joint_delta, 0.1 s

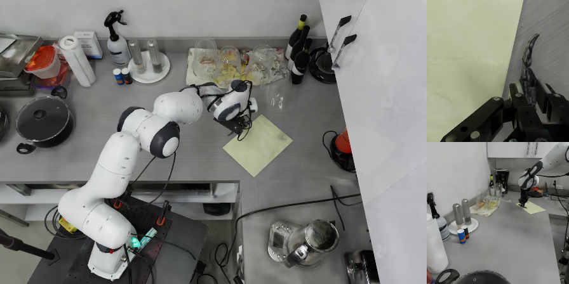R joints -11 52 -14 -83 15 135 -14, 669 -268 49, 1 -1 -100, 27 96 -1, 19. Camera -122 -452 1474, 42 16 -89, 35 -94 0

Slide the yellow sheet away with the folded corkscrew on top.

R460561497625505427515481
